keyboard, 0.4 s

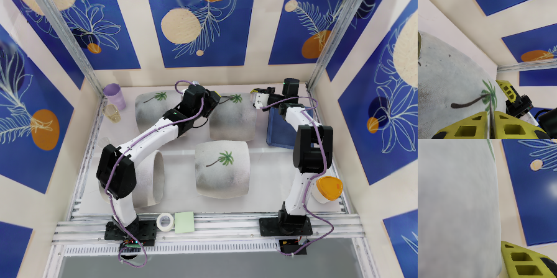R 175 799 692, -75 33 58, 12 -79 60, 12. L 14 711 605, 52 40 75, 48 -87 13, 3. Camera 988, -2 86 50, 100 2 0

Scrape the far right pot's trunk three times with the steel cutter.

R> x4 L> f2 x3
